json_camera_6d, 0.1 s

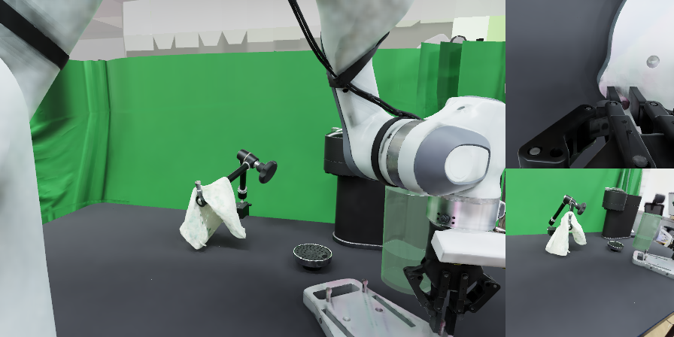R 298 244 528, -3 98 19, -99 -6 15, 13. Camera 388, 0 -98 -20
{"arm": {"position": [0.298, 0.244, 0.528], "rotation": [-0.163, 0.182, -0.970, -0.986, -0.058, 0.155], "gripper": 0.013}}

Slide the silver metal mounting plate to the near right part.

{"arm": {"position": [0.317, 0.248, 0.532], "rotation": [-0.159, 0.192, -0.968, -0.987, -0.032, 0.155], "gripper": 0.000}}
